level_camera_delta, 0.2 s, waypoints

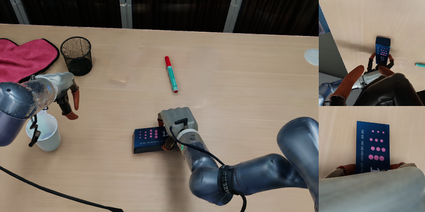R 33 832 424, -45 89 -6, -13 0 99, 52, tips -7 92 124, -17 135 144, -21 86 87, -36 86 75, -51 88 65. L -181 669 403, 56 81 -17, -7 25 97, 22, tips 24 93 113, 46 115 135, 40 78 83, 51 81 67, 66 79 55. Camera 861, 2 84 54, 100 -2 0

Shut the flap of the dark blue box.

R502502500500500499497t500500500i500500500 L498500500500500500497t500500500i500500500
